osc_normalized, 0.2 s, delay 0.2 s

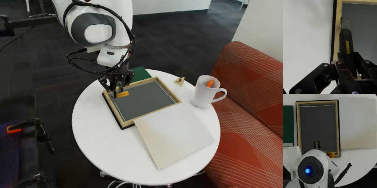R 494 86 91, -1 0 -100, 99 11 -1, 25. Camera 326 -390 551, 37 64 -67, 90 -43 9

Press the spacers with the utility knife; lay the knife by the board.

[-0.004, -0.073, 0.036, 0.000, 0.004, -0.126, 0.99]
